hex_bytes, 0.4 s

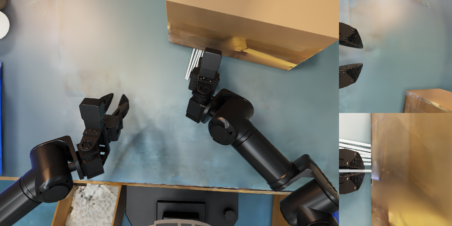R 87 860 227, 18 72 67, 96 0 -26, 4. L -204 792 95, 7 72 69, 100 0 -10, 29. Camera 871, -5 100 5, 100 5 0

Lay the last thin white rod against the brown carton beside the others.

8447EE7B77FB7FB807CA0800800800800800800AD1
